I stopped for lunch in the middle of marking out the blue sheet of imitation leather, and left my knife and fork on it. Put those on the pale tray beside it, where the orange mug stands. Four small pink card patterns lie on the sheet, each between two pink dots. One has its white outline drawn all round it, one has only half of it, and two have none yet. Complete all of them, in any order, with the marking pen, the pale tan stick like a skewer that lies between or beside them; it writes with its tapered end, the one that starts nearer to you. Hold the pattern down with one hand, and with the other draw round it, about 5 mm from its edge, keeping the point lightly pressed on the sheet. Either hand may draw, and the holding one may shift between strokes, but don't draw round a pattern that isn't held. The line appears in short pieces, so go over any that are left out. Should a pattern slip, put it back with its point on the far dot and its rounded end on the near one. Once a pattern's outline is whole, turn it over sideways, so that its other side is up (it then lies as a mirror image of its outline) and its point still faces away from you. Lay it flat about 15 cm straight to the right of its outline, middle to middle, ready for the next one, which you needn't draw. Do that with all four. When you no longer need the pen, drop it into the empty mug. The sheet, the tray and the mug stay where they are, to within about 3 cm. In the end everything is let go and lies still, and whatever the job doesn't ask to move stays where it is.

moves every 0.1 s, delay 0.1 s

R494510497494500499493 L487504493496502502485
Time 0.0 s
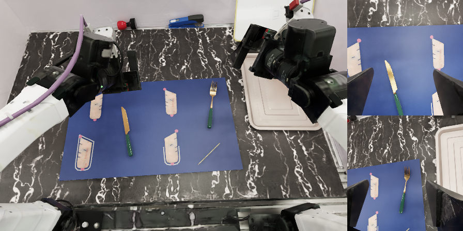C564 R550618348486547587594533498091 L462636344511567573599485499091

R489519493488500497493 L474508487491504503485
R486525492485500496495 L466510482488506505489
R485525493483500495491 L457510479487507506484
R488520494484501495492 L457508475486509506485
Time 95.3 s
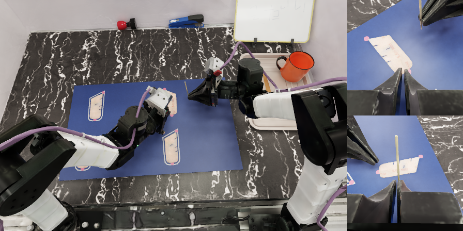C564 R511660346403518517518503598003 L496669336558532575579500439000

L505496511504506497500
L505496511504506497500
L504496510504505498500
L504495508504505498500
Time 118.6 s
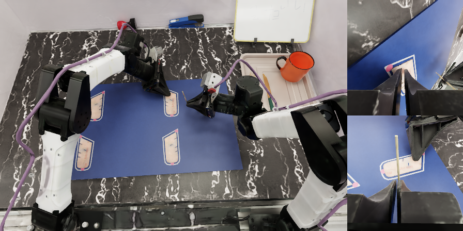C564 R510661340408520533532491594003 L495676358574567503567427487000

R502496505 L489543487494500511500
R501498503 L489543487494500511500
L489543487494500511500
L490543487494500511500
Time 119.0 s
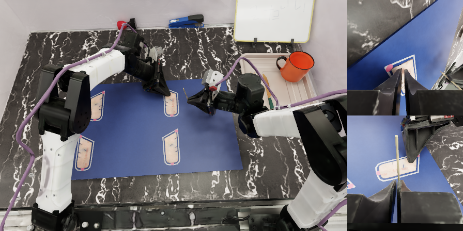C564 R511660342408519534532488594003 L495676358574567503567427487000

L489543487494500511500
R513494504498507500498 L493530491495500508500
R526488510497513500498 L497518495496500504500
R529487511496515500498 L499514496497500503500
R535489512494518500498 L501505498498500501500
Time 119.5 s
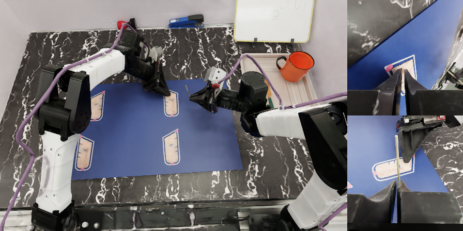C564 R515654345410517541539485591003 L495676358574567503567427487000

R537497509489520500498 L503496499499500499500
R533505505487518499498 L504493500
R537503507487520500498 L504483499500501499500
R538501509487522500498 L504474499
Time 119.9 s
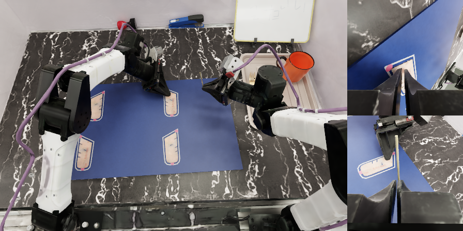C564 R526647349419519555554488583003 L495676358574567503567427488000

R533505507488519500498 L504472500
R537504508488521501498 L504471499503498504500
R539503510488522501498 L504471498506496510500
R534504509488520501498 L503474498506495511500
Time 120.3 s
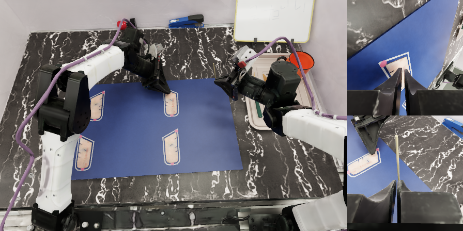C564 R535645352428522566566492575003 L495671359572569505569429488000

R538501511489521501498 L503476497506494515500
R539497514490522502498 L503482496505493517500
R534497514492519502498 L501489496503493516500
R538495516492521502498 L500489497504491517514
